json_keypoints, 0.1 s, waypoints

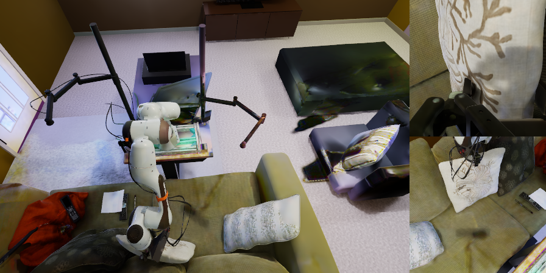R 684 -81 343, 1 -1 -100, 93 -38 1, 66. Camera 905 190 1648, -58 5 -81, 9 100 0
{"arm": {"points": [682.8, -79.3, 463.0, 644.0, -64.4, 342.5, 723.5, -96.7, 343.5]}}

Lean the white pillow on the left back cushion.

{"arm": {"points": [673.3, -77.9, 498.6, 652.6, -69.8, 378.6, 694.5, -87.0, 378.7]}}
